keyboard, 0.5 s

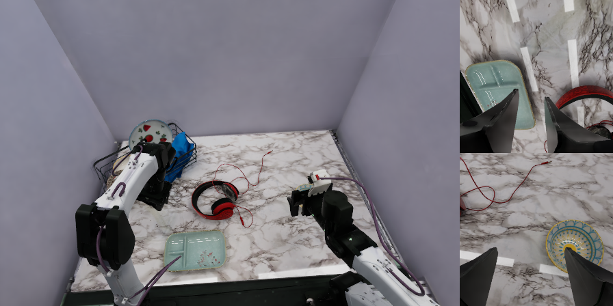R 233 702 427, -24 30 92, 97 -2 26, 81. L -250 727 408, -32 94 -8, 14 13 98, 29. Camera 881, -1 75 66, 100 2 0

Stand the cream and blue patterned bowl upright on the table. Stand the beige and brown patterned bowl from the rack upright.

R> d89 f22 w30 k30 e9 j8 x32 L> a83 r29 w96 k2 e18 j20
